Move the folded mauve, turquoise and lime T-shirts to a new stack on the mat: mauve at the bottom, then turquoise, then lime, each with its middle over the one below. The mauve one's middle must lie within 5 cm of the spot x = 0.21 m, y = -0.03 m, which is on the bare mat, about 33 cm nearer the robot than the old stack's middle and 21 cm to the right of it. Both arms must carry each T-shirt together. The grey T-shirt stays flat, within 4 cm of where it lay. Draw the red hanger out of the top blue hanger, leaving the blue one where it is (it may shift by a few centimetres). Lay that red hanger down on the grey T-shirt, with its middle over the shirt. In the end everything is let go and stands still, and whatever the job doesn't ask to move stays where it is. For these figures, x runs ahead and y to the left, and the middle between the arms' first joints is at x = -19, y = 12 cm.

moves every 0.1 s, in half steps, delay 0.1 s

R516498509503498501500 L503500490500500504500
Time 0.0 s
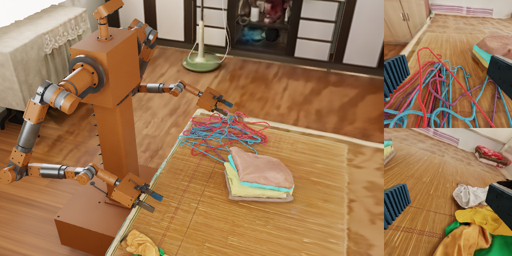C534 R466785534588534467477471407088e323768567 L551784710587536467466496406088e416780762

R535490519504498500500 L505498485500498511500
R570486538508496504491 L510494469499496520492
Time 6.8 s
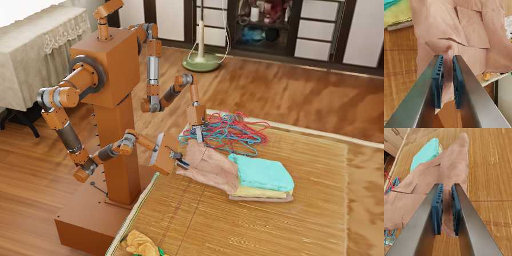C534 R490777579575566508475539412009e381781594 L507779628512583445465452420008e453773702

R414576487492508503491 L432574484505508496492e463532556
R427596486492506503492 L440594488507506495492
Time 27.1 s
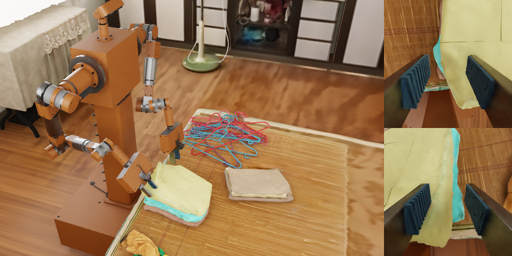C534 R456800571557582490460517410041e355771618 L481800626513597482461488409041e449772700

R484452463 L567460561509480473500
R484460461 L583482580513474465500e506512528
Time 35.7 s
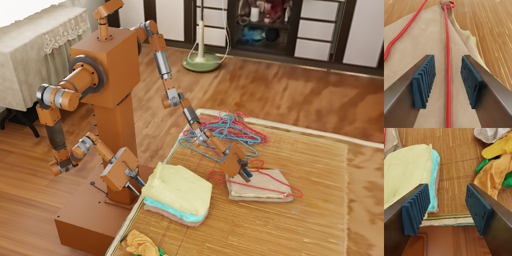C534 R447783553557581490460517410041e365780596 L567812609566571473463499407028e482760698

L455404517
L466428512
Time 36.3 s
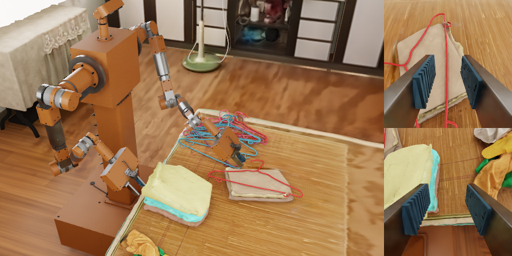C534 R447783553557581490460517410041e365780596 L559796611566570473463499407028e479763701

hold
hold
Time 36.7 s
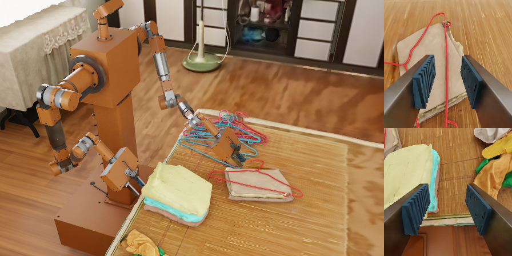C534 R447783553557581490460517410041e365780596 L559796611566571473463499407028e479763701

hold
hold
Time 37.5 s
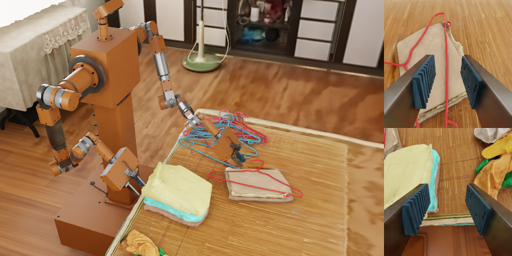C534 R447783553557581490460517410041e365780596 L559796611565571473463499407028e479763701

done
